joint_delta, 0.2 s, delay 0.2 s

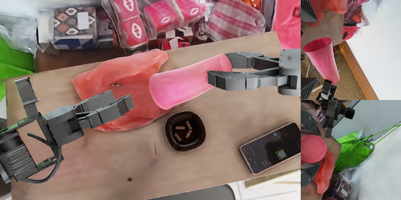R joints -23 -95 49 -131 -99 8 23, 374 -134 223, 32 87 -38, 67 -49 -56, 58. L joints 11 38 1 -124 93 53 -6, 362 46 182, 35 -91 -23, -41 -37 83, 108. Camera 168 31 782, 28 -4 -96, -16 -99 0

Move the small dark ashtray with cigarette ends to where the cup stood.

R473478329419437767268485 L357544343477289561434500
